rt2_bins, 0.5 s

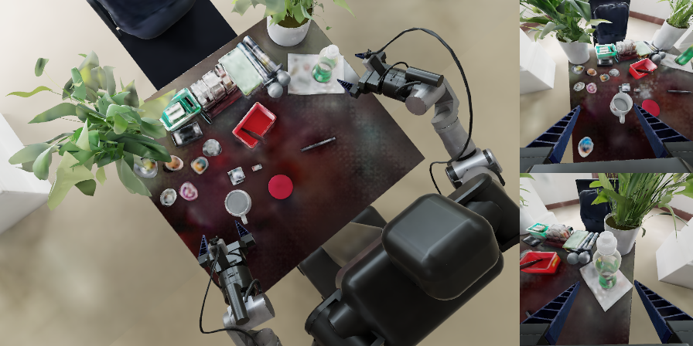R 488 -336 185, 82 22 -53, 25 -97 -1, 103. L 342 313 252, 78 -23 -58, -26 -97 3, 103. Camera 325 175 1415, 6 -5 -100, -64 -77 0

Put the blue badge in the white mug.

0 120 125 139 128 128 128 0 127 129 126 128 128 129 0
